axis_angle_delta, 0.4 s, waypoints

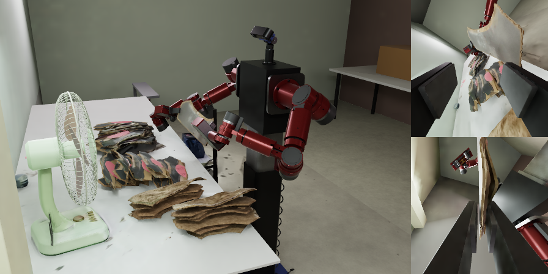R 398 -228 351, -33 90 29, -90 -21 -38, 9. L 411 151 364, -3 -98 -18, -62 16 -77, 51. Camera 944 1679 924, -32 -88 -34, -94 34 0

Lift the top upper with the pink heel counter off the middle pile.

right position: 0.0 0.0 0.0; rotation: 0.33 -0.89 -0.31 9.2; gripper: 0.0
left position: -0.3 -0.4 0.1; rotation: -0.63 0.25 -0.73 1.7; gripper: 5.1
